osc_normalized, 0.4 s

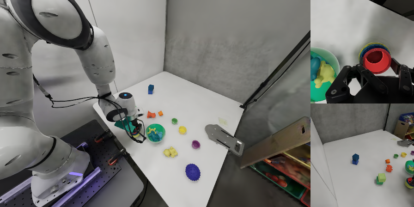R 369 7 66, 0 0 -100, -35 94 0, 68. Camera 185 -383 734, 53 49 -69, 69 -72 2

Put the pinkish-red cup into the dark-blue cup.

[0.000, 0.000, 0.000, 0.000, 0.000, 0.006, -0.99]
